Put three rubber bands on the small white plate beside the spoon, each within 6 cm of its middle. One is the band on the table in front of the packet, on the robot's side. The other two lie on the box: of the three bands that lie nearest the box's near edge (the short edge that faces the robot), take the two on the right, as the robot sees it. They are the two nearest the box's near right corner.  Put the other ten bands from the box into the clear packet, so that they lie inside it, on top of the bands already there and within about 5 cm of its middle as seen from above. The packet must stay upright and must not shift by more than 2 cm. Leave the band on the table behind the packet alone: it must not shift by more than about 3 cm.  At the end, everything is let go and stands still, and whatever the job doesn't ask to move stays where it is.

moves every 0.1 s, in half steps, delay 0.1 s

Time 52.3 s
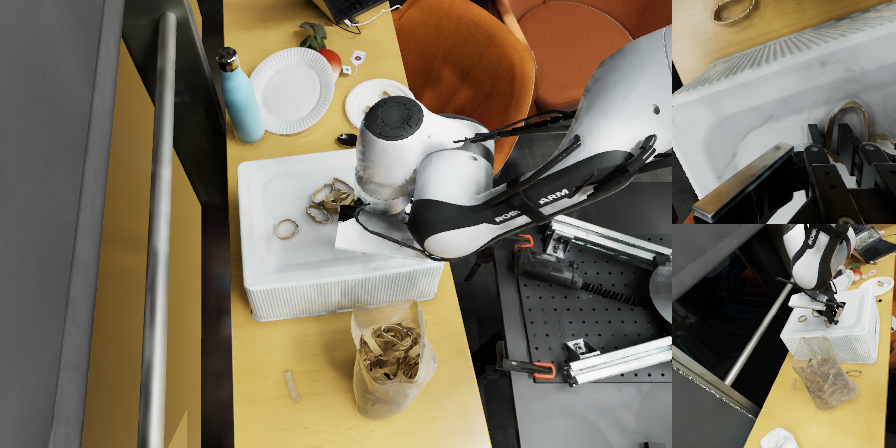C563 R515713349500600500401500515019e616587332

R500506498
R502504500
R502504500
hold
hold
hold
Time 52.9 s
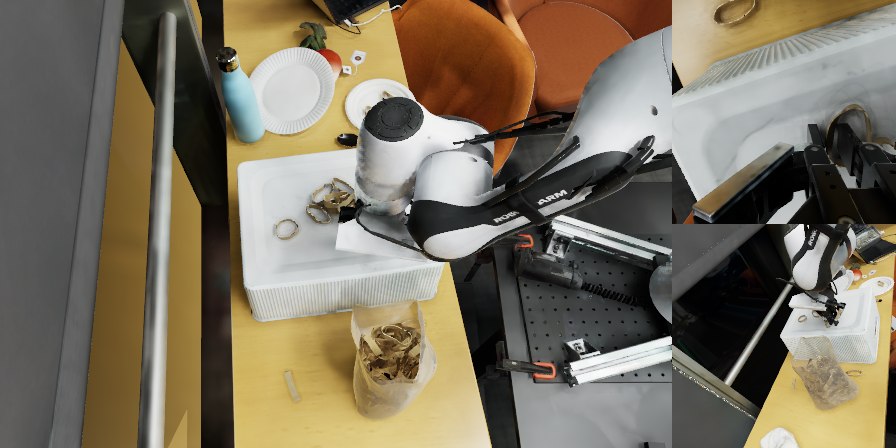C563 R515714349500600499401500514019e616587332

hold
hold
R500498500500502500481
R500498500500502500481
R500498500500502500483
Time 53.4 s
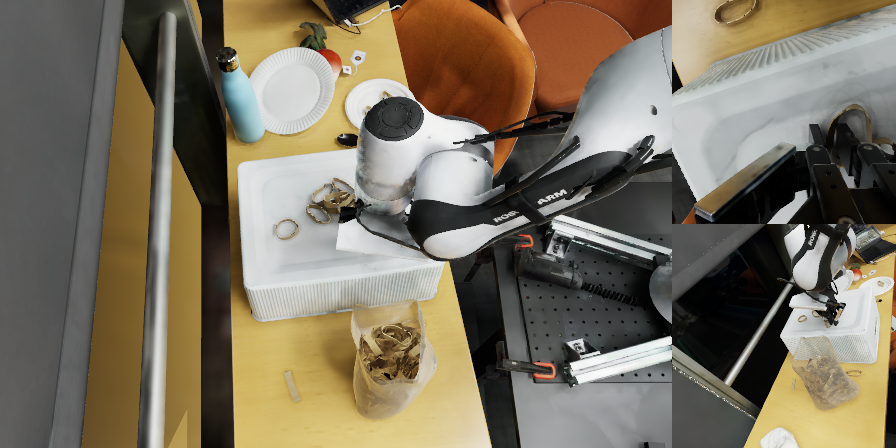C563 R515714349500600499401500514013e616587332

R500498500500500500492
R500476498500500500493
R500452498500500500493
R503434488498496500493
R507422479499490498494
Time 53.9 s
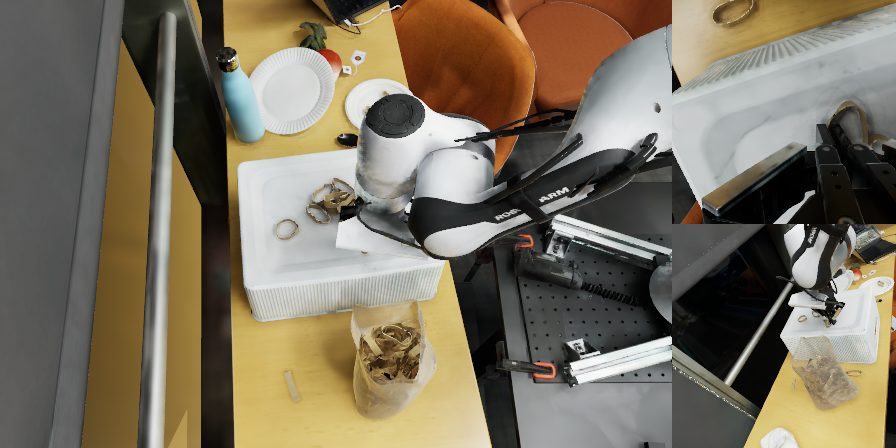C563 R514712349498600499401498514005e617587333

R513424466495474497500
R516430454492460498500
R519438443488452497500
R520446437486450497496
R521450435486448497497
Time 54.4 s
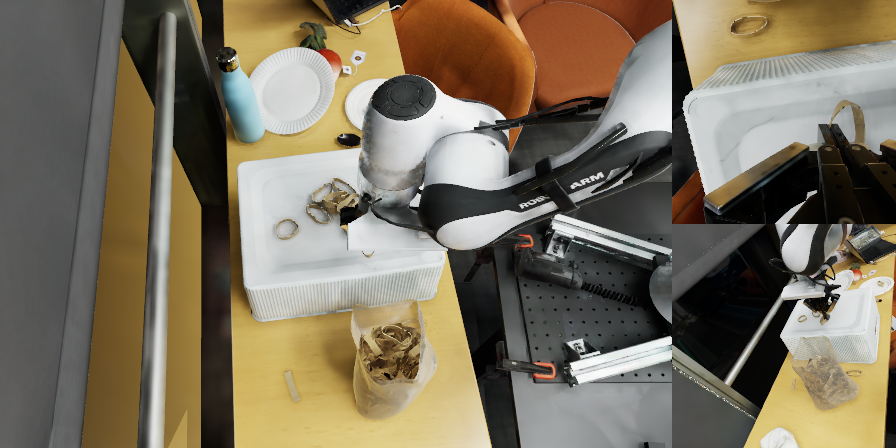C563 R514701342497600495400497495004e622583332

R521450435486446497497
R521450435486446498497
R520448437486446498497
R520448437486446498497
R520450439486446497497
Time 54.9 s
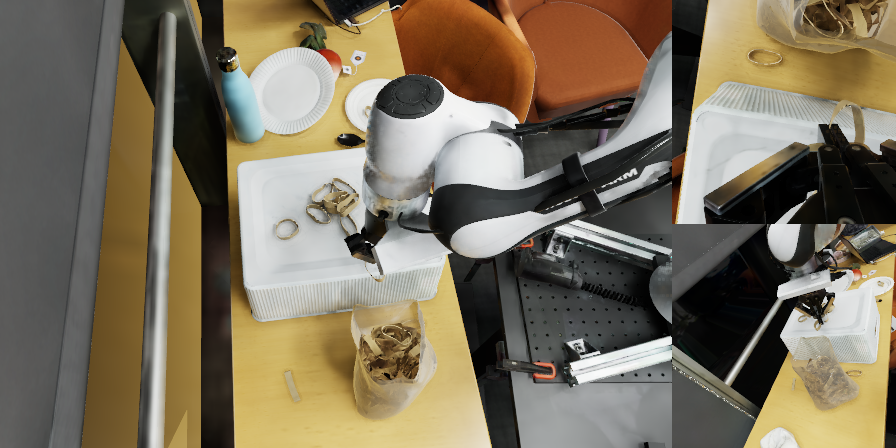C563 R516694330500599486408494462004e626581332

R518454437486446497497
R516458436486446497497
R517464434486448498497
R517468434486448498497
R517474434486446498497
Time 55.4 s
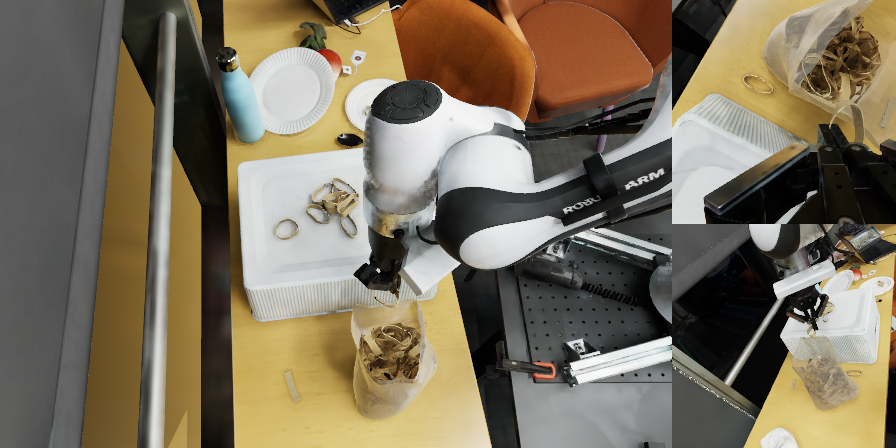C563 R518688317505597478426489434004e627580331

R517478432488446499497
R514488436488446497497
R512496437488446497497
R505512441488454497497
R500526444491462496497
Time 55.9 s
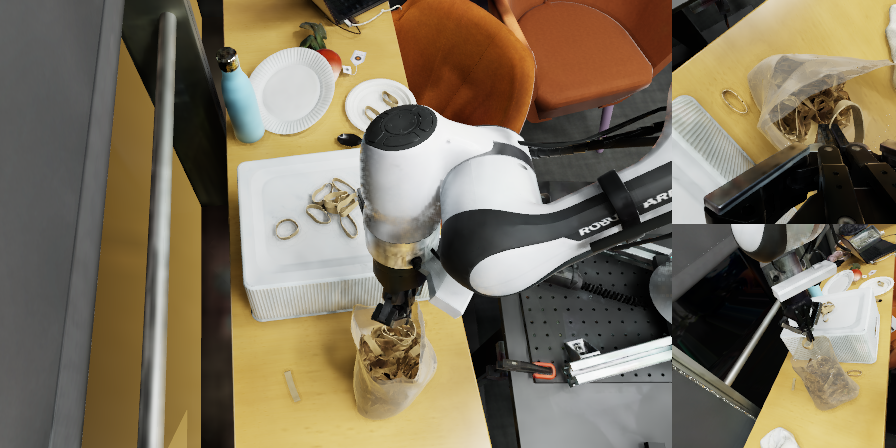C563 R522687304511596474452482414004e627581329

R495552453493476494497
R491568461497486495497
R489562470499494496497
R484560475
R483552479
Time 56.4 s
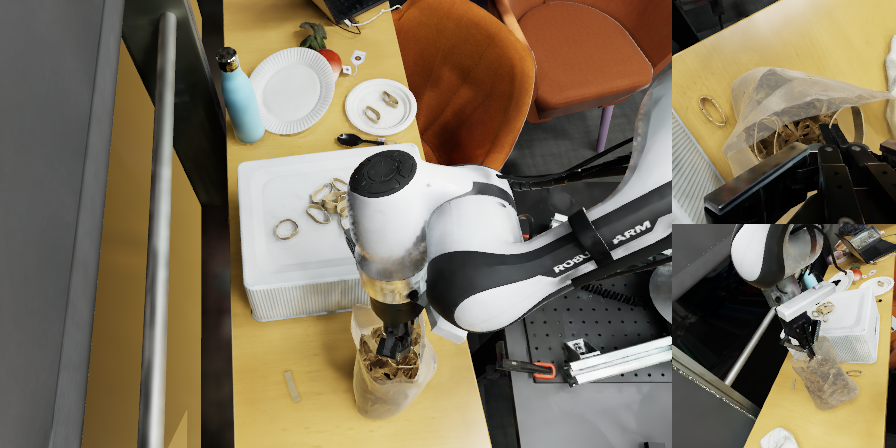C563 R523697296517595472463480409003e621584328

R482546481
R484540483
R485526486
R485520486
R486516488
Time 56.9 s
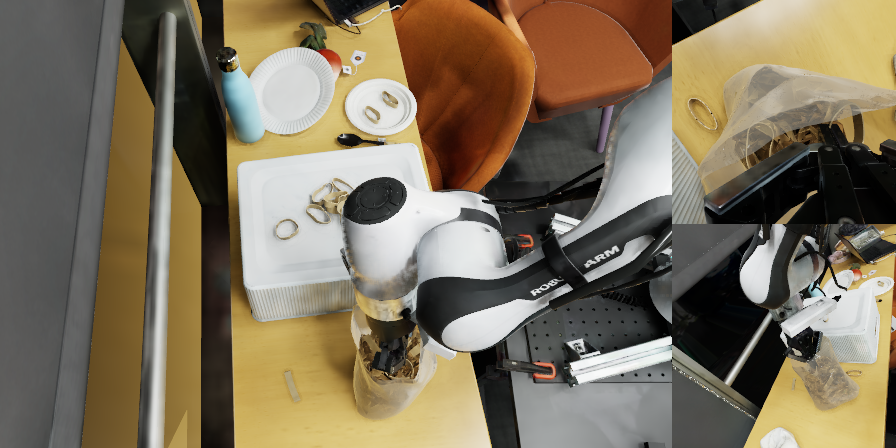C563 R522705294517595472463480409003e617587327

R486516488
R486518488
R487520486
R487520486
R486516488
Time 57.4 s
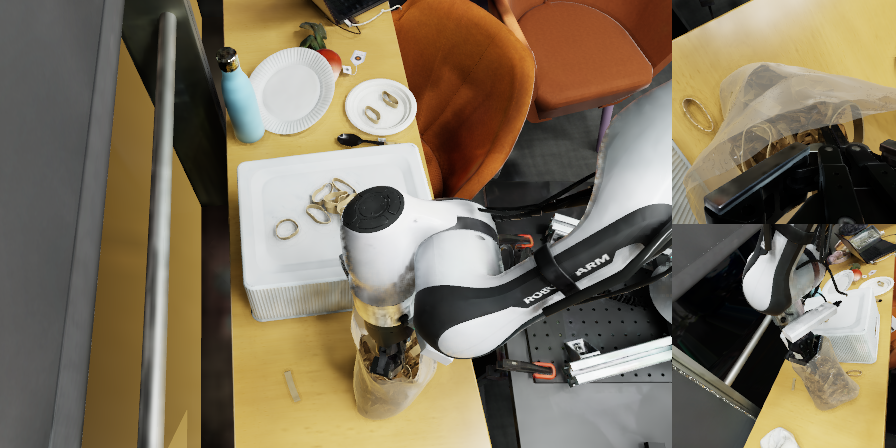C563 R521708293517595472463480409003e615588327

R486508490
R487504493
R487500493
R487500493
R487500493
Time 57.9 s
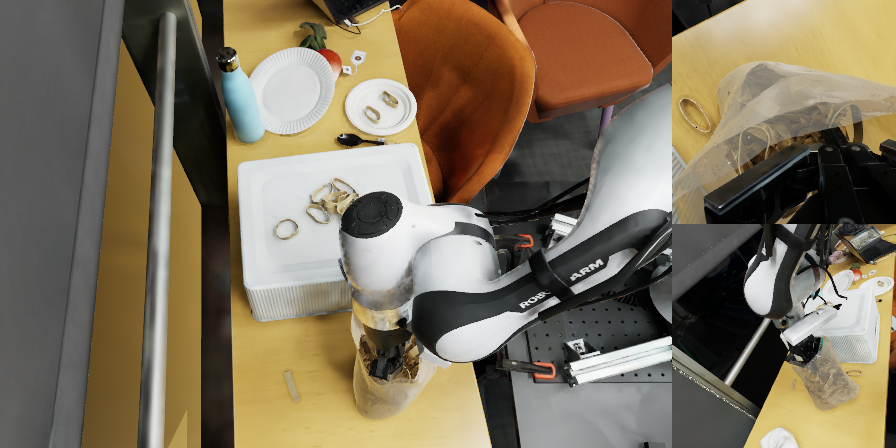C563 R521710293517595472463480409003e614589326

R491500494
R495502495
hold
hold
hold
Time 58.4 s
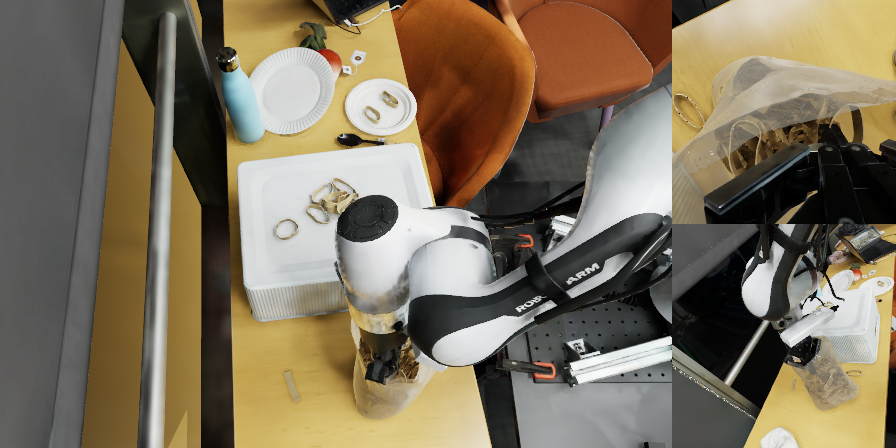C563 R520710292517595472464480409003e613589326

hold
R501498502
R501498502
R503498503
R503498503
R503498503
R503498503
R503498503500500500514
R503498503500500500508
R506474510500500500507
R508450517
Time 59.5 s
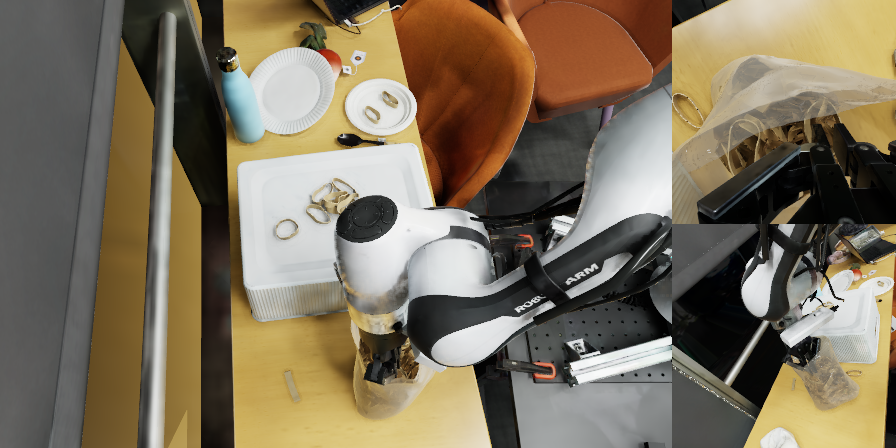C563 R519710292517595472464480409012e614589326

R512414526
R514384535
R513378545
R513384553
R507416570506504501500
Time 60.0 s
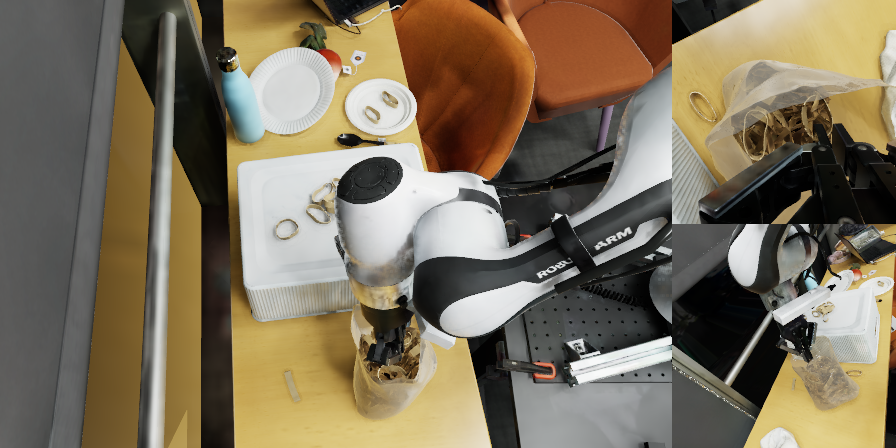C563 R520695296517594471463479410011e619585328

R497446586512510503500
R496476571512510501500
R491494574514512502500
R488504579515516500500
R484506587516518502500
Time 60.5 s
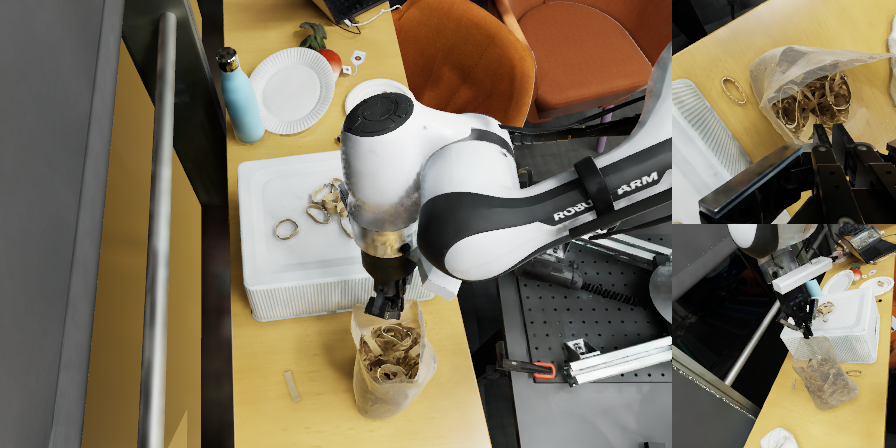C563 R519686309514595473459481411011e624582331

R478510594516518502500
R471514596517520504500
R468520593517520506500
R464526592517520506500
R462532593517520506500
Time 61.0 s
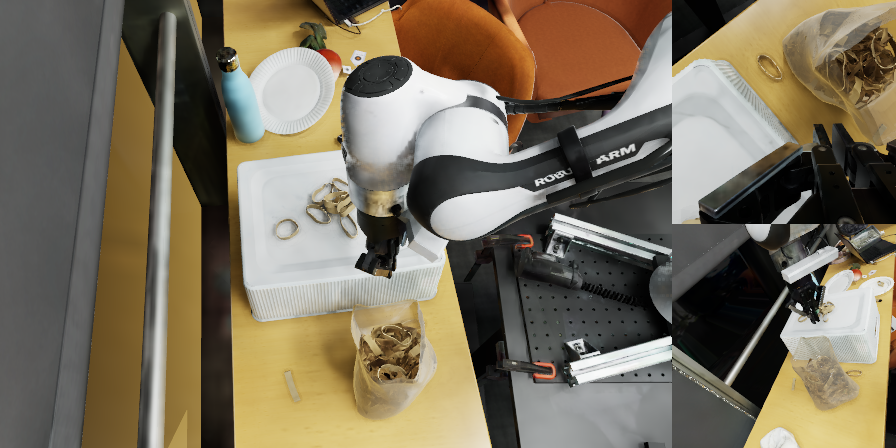C563 R516687326510597479449487415011e623583333

R460534591517520504500
R460536593517520504500
R458536592517520506500
R458534592517518506500
R459534595517518506500
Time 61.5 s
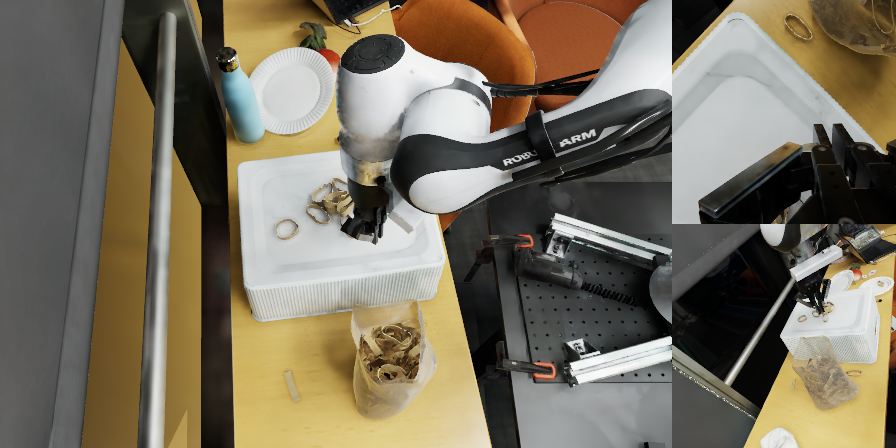C563 R512692342506599485440492421011e620585336

R460532593517518504500
R462530585517518504500
R462530575515516506500
R465530563515514506500
R470526554513512505500
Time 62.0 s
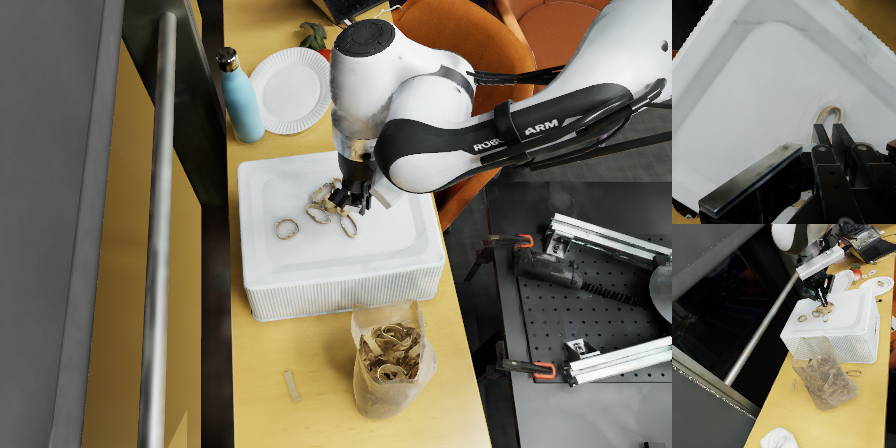C563 R508697358503600491432496427011e615588338

R474524545512510503500
R477524535512510503500
R479524526511508505500
R481526520509508504500
R483526516509506504500
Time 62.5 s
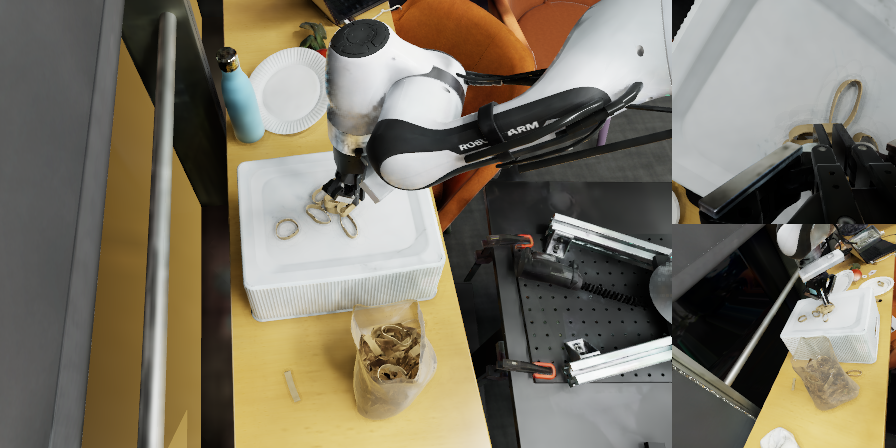C563 R505700363502600494428498431011e613590339

R485526517510506502500
R487526517510506502500
R488520515510504502500
R488514514507504504500
R489508512507502504500
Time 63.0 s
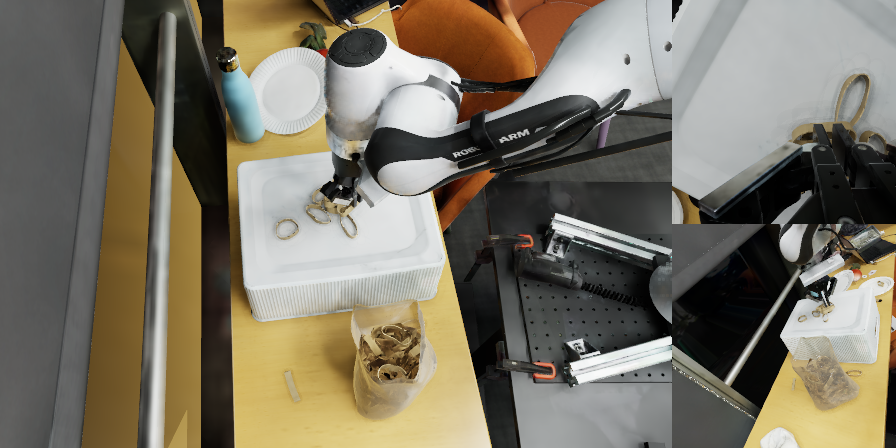C563 R505704365502600496426499432011e611591339

R489506510507502504500
R490506508507502504500
R490506508507502504500
R493506504506502501500
R498506501
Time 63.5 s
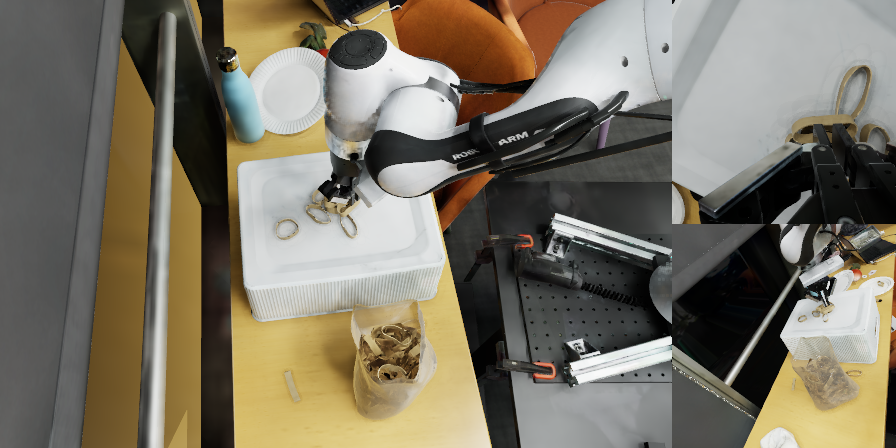C563 R504704366501600498426499433011e611592339

R500504500
hold
hold
hold
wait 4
R498502500500498500540
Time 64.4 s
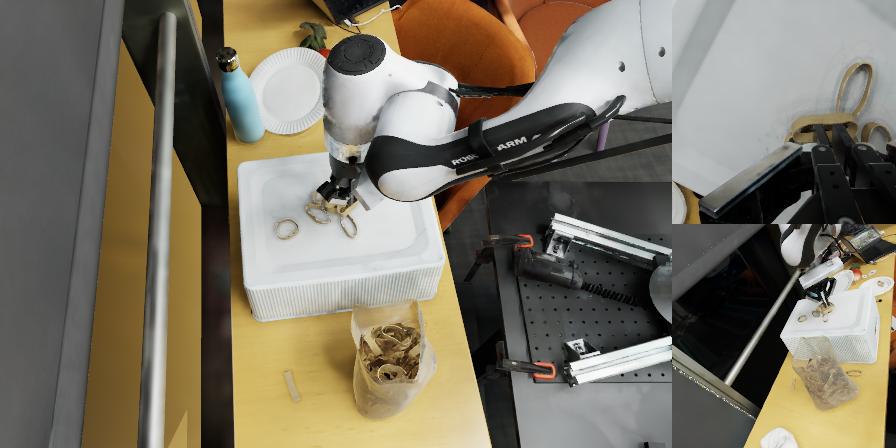C563 R503705366501600499425500434011e610592339

R498504500500498500540
R498506501500498500540
R498508501500500500540
R498508501500500500537
R498510501500500500528
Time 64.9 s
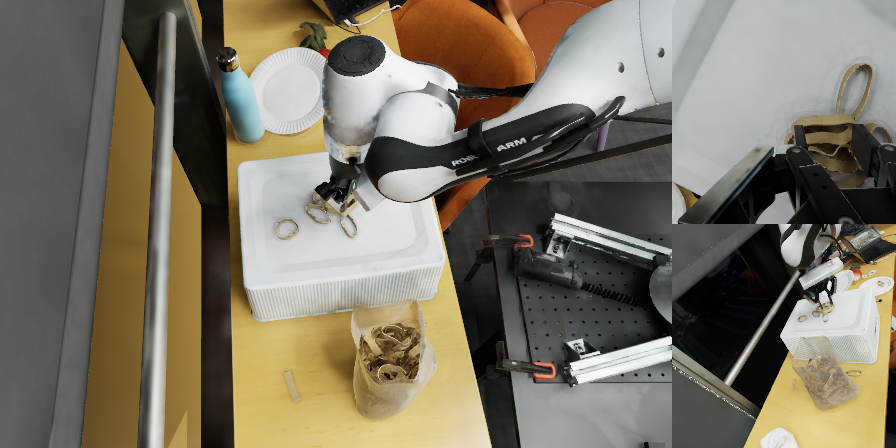C563 R503705366501600499425500433044e610592339

R498516501500500500519
R498522501500500502510
R498524501
R498526500
R500524498
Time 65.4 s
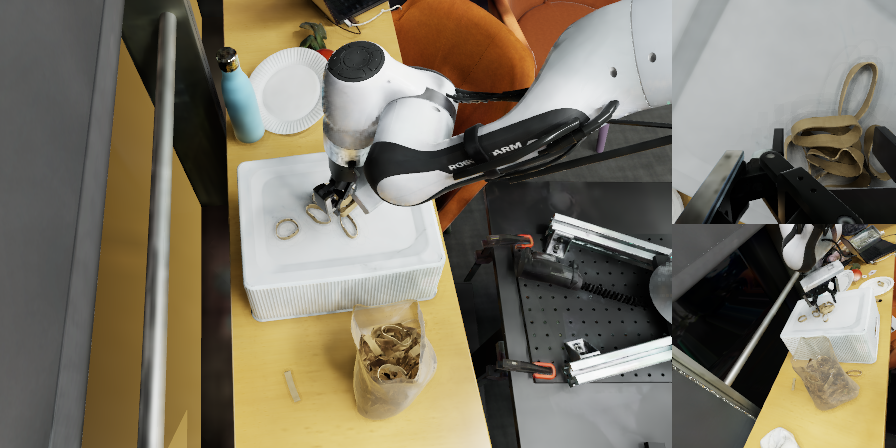C563 R503708366500600500425500433068e609593339

R500524498
R500522498
R499516496
R499510496
R499504496
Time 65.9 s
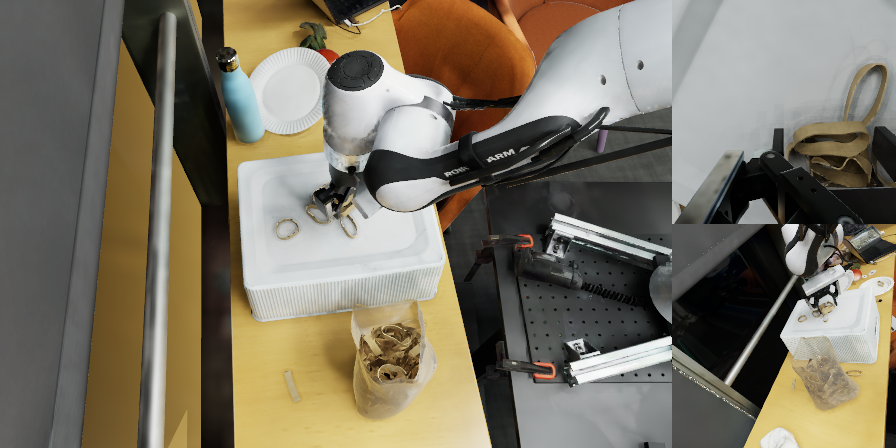C563 R503711366500600500425500433068e608594339

R499502496
R499502496
R499502496
R501502496
R501502496
R501502496
R499500496
R499500496
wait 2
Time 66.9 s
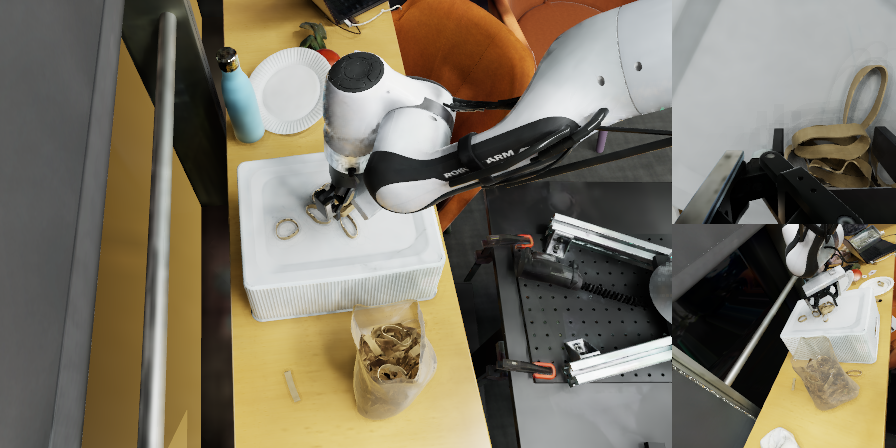C563 R503712366500600500425500434068e608594339

hold
hold
hold
hold
hold
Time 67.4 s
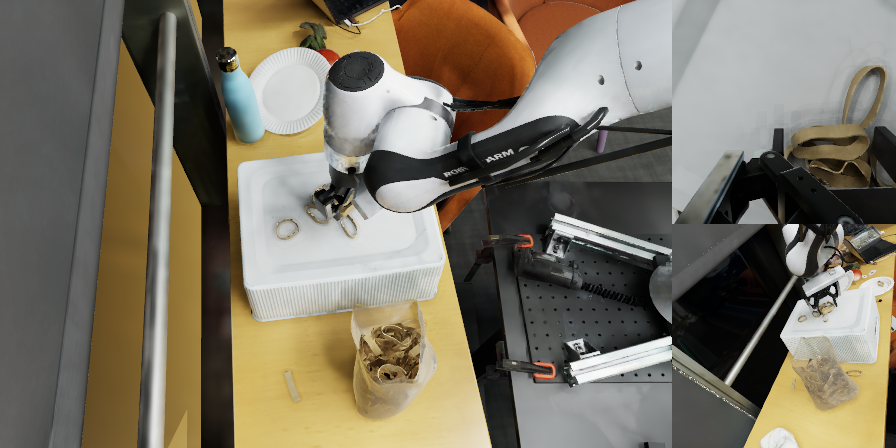C563 R503712366500600499425499434068e608594339

hold
hold
R500498500500498500460
R500498500500498500460
R500498500500500500460
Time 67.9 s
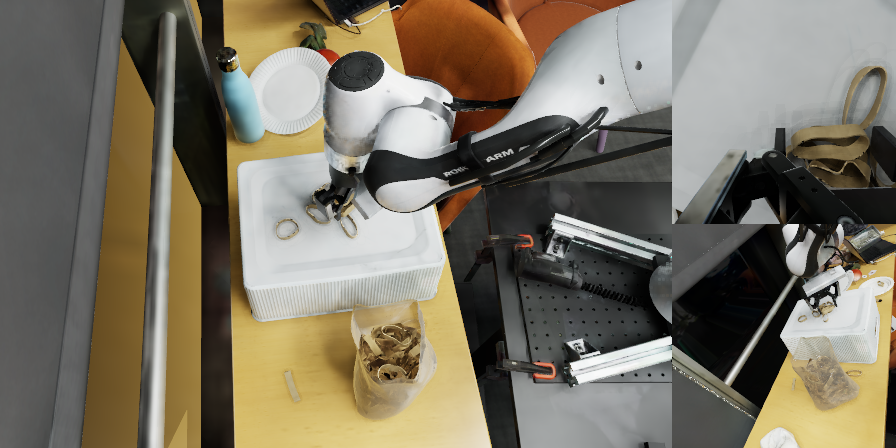C563 R503712366500600499426499433061e608594339

R500498500500500500460
R500474498500500500460
R501452496500500500460
R505430479497494497460
R512416462493490494490
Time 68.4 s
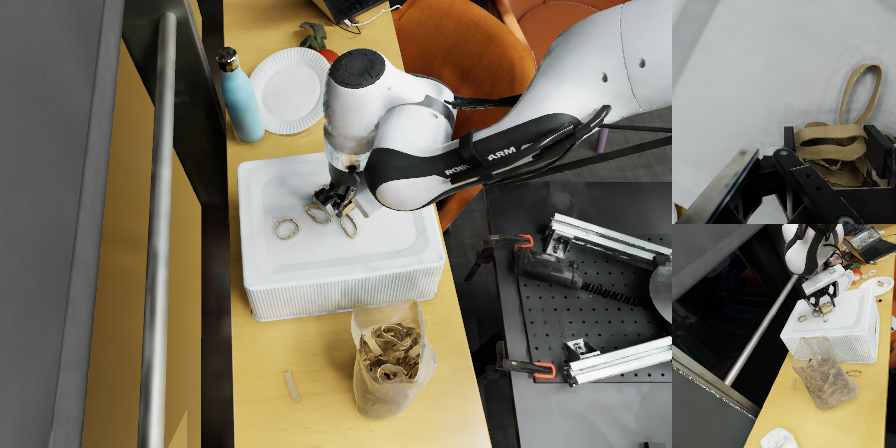C563 R502709366499600499426499433054e609593339

R522422438490482489490
R526434422487476486490
R526454432489480487490
R526464430487478486490
R527466426487476486490
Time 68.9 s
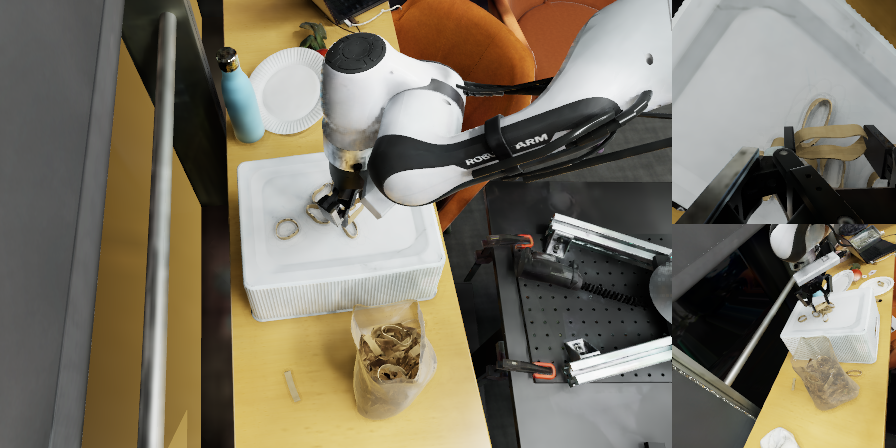C563 R504698354503600493434497425054e613589338

R525470436488480489490
R524464432488480489490
R527460426487478486490
R525464436489480487490
R524462432489478487490
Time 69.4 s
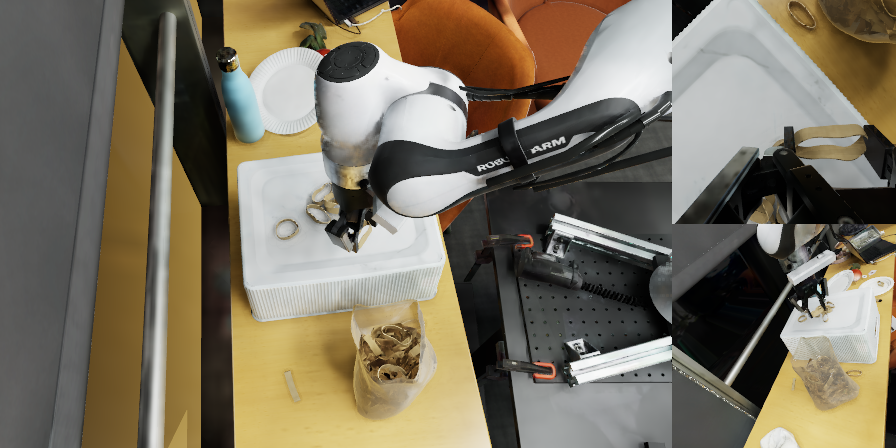C563 R508694341510598485445493417054e615588336

R525462426489476487490
R523466436490480489490
R524468430490478489490
R525470426489476487490
R525474436491480487490
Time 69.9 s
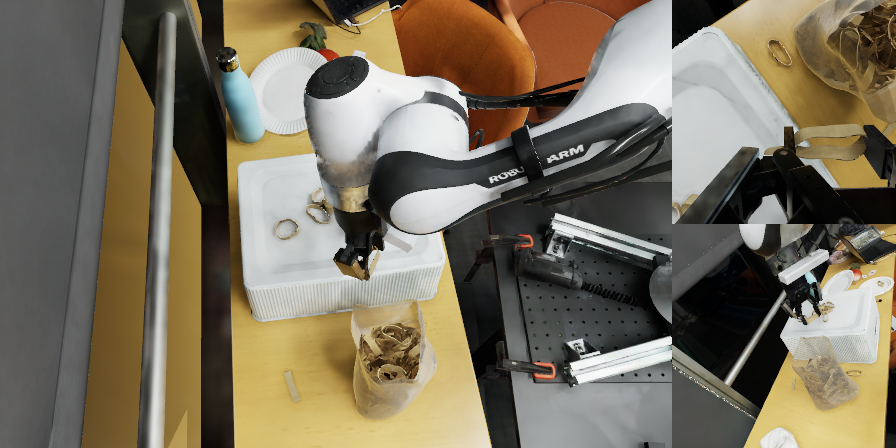C563 R511689327517596480457489410054e615588335

R524478432489478487490
R523484425489476487490
R518488437491480487490
R519502433491478487490
R523516427489476487490
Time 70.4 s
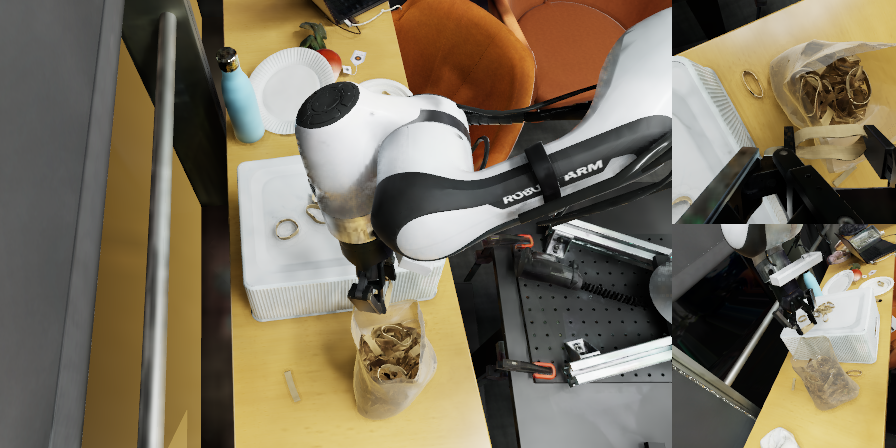C563 R516685313525594475470483406054e615588333

R517518442491480487490
R519538449495488488490
R521552458498494491490
R521550468500498494490
R521554472
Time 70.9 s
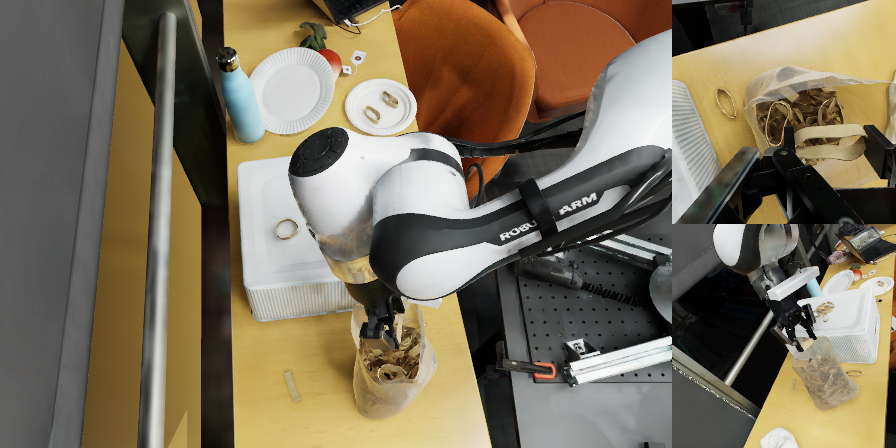C563 R520691301532591473478479405054e612590331

R520552478
R519548482
R518544486
R513532491
R510526492
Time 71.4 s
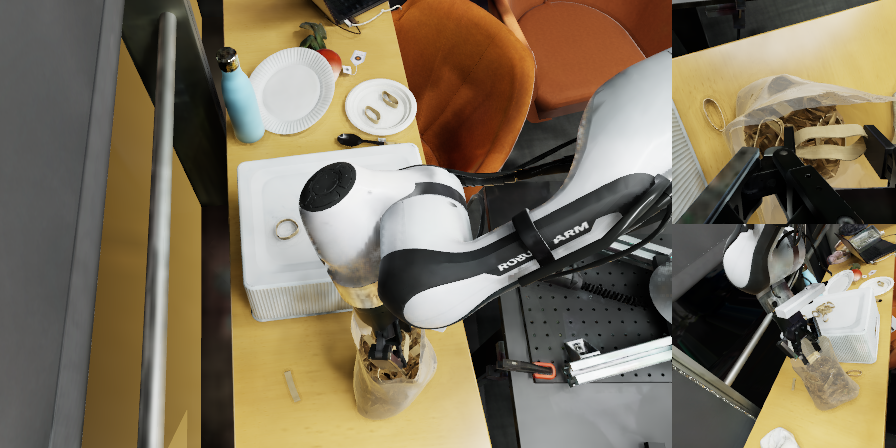C563 R523699297533591473479479405054e611591329

R508524494
R508522492
R508524492
R508524492
R508524492
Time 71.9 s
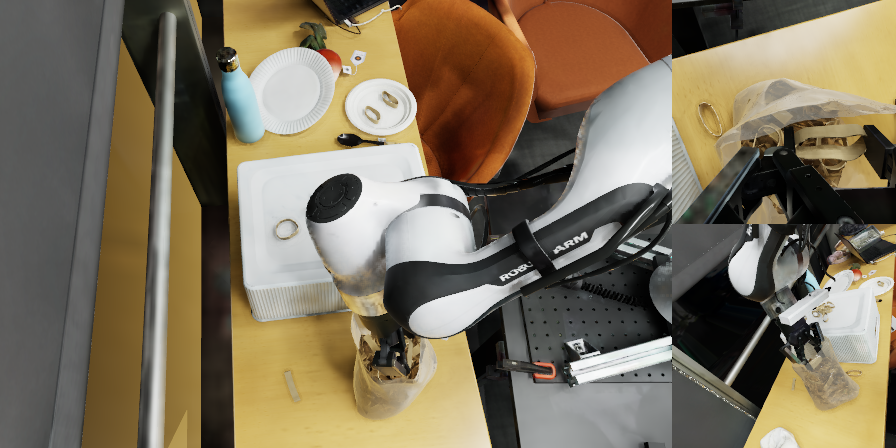C563 R524702296532591473479479405054e611591329

R506520493
R503516497
R500512498
R500508500
R500508500
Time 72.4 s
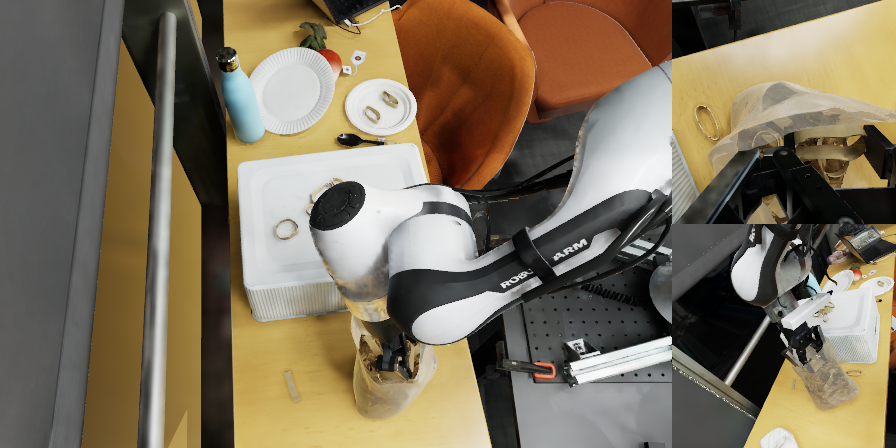C563 R525704295533591473479479405054e611591329

R500508500
R500508500
R500506500
hold
hold
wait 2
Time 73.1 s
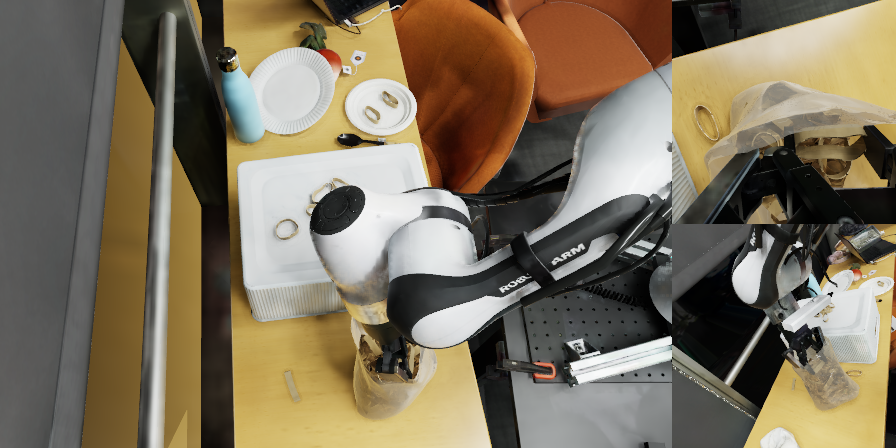C563 R525705295533591473479480404054e611591328

hold
hold
hold
R500498500502500500514
R500496500502500500506
R491476510500500500506
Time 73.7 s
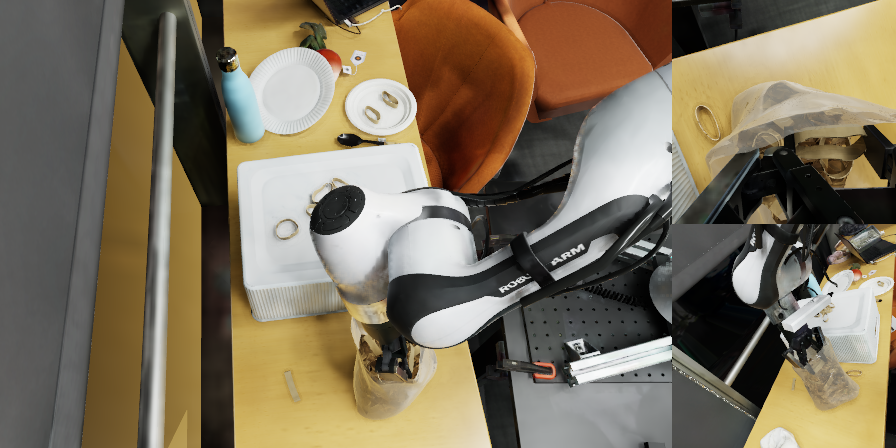C563 R525706295533591474478480404057e611591328

R482454520
R470420536
R467392547
R459390562502496499500
R453400573504492501500
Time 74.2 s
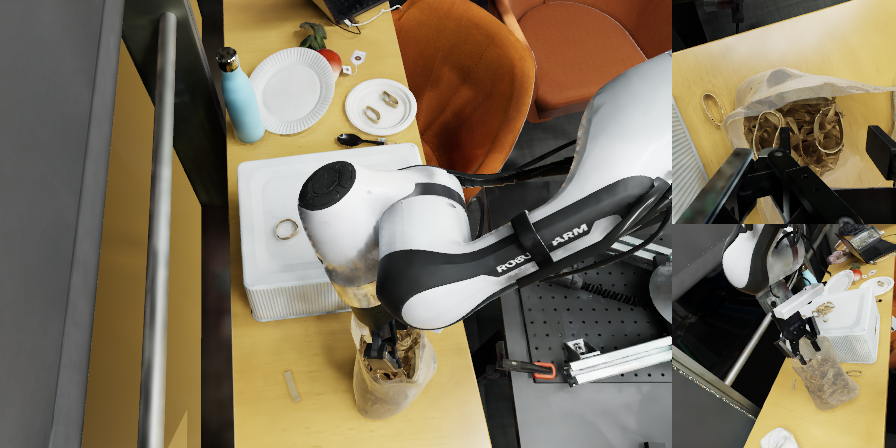C563 R520696298531591473477479405060e611591329

R446436581507484504500
R443466587508476508500
R444492581508472508500
R440510582508470508500
R438520583508468508500
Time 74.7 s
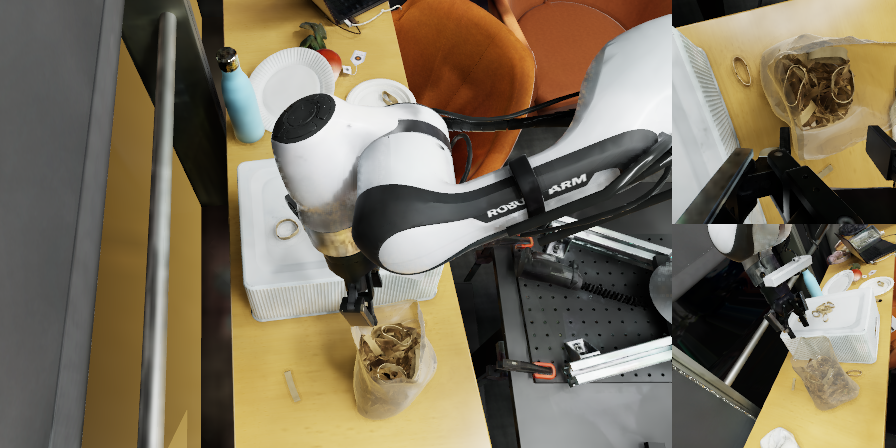C563 R510685311525594477485481403060e610592332

R438522583508468508500
R435528585510468511500
R433532586510468511500
R431534584509470513500
R427538583509470515500
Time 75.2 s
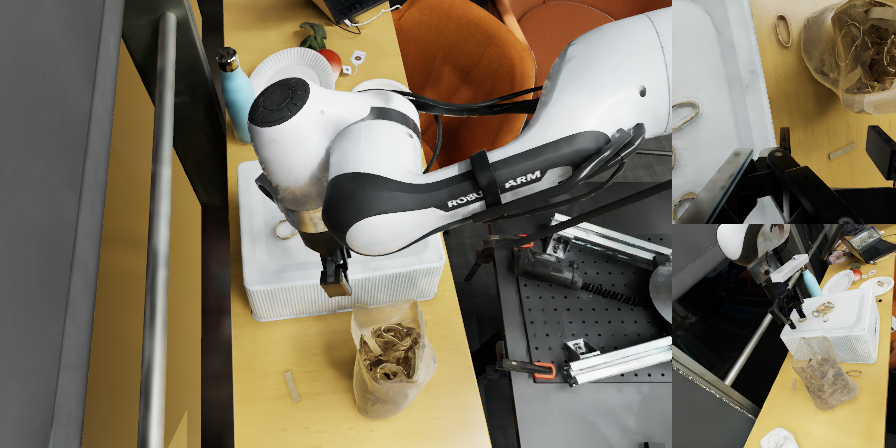C563 R500689324521597485501485401060e604598334

R427540585509470515500
R427538585509470515500
R427538585509470515500
R426540586511470515500
R432538582509472515500
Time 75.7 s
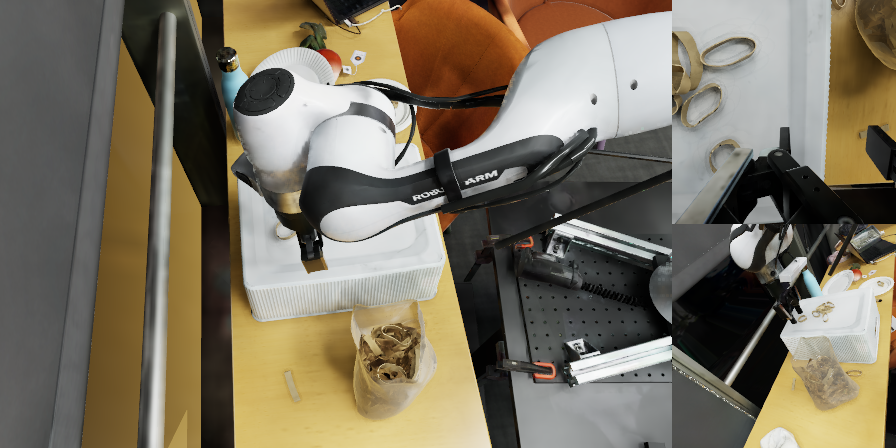C563 R488695336513599491516489402060e598605337

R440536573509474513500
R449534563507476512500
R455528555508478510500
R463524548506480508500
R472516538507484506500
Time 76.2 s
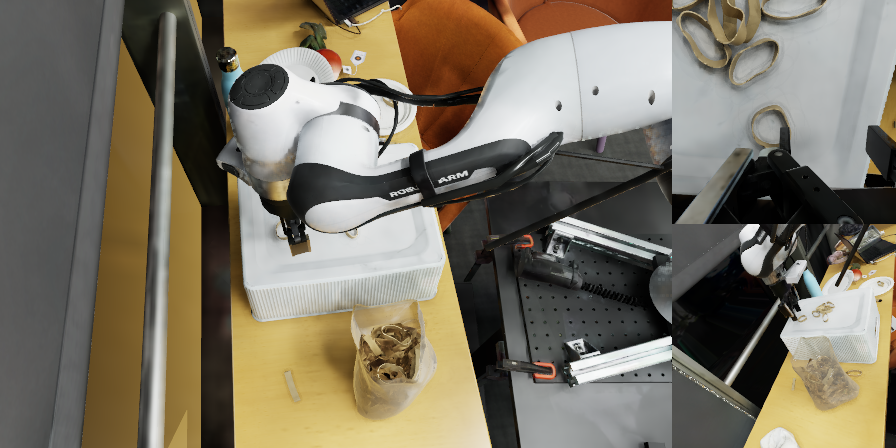C563 R479701346506600495527494404060e594611339

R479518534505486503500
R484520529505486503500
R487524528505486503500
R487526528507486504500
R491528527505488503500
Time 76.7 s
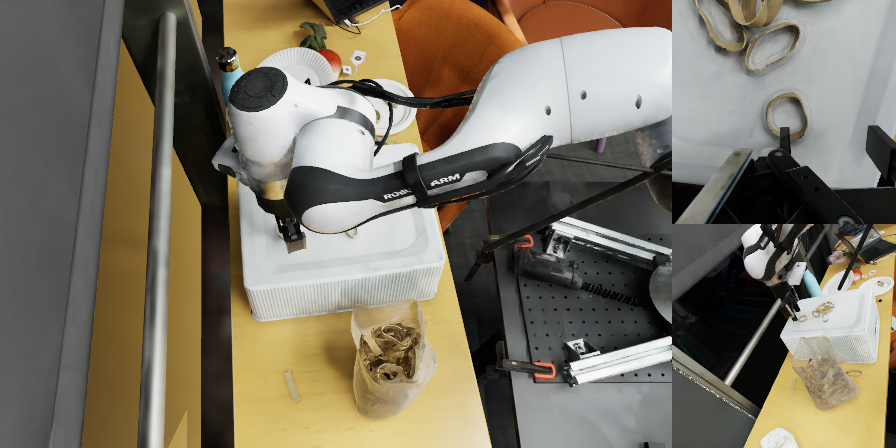C563 R477703348503600497532496405060e593613340

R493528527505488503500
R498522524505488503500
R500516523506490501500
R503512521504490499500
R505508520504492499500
